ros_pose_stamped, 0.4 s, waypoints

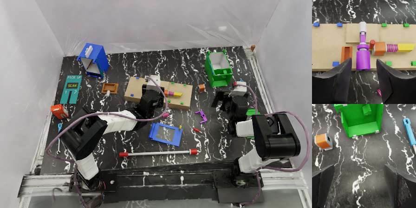R 372 -307 76, 95 -6 -31, -9 -99 -9, 89. L 378 29 120, 92 -22 -33, -22 -98 3, 41. Camera -184 18 967, 51 1 -86, -2 -100 -3
right_pose: {position: {x: 0.3723, y: -0.3070, z: 0.0757}, orientation: {x: -0.808, y: 0.062, z: -0.586, w: 0.011}}
right_gripper: {position: 0.0894}
left_pose: {position: {x: 0.3780, y: 0.0287, z: 0.1203}, orientation: {x: 0.811, y: -0.081, z: 0.575, w: 0.077}}
left_gripper: {position: 0.0412}

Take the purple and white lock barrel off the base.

right_pose: {position: {x: 0.3724, y: -0.3070, z: 0.0760}, orientation: {x: -0.807, y: 0.062, z: -0.587, w: 0.011}}
left_pose: {position: {x: 0.3835, y: 0.0290, z: 0.1227}, orientation: {x: 0.805, y: -0.074, z: 0.583, w: 0.074}}
left_gripper: {position: 0.0086}
